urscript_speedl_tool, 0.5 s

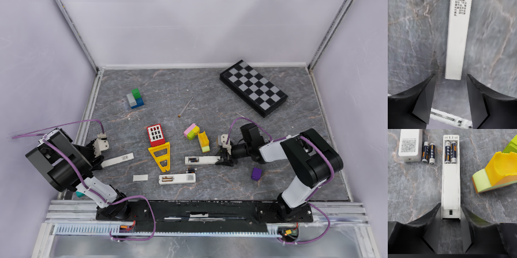R 72 929 373, -90 44 -1, -1 0 100, 29. L -425 925 365, 46 87 20, 38 1 -93, 50. Camera 953, -2 87 49, 100 3 0

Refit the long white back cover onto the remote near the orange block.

speedl(in_tool([0.000, 0.000, 0.000, 0.00, 0.00, 0.00]), a=5) # right
rq_move(201) # right
speedl(in_tool([-0.007, 0.001, 0.012, 0.00, 0.00, -0.01]), a=5) # left
rq_move(103) # left
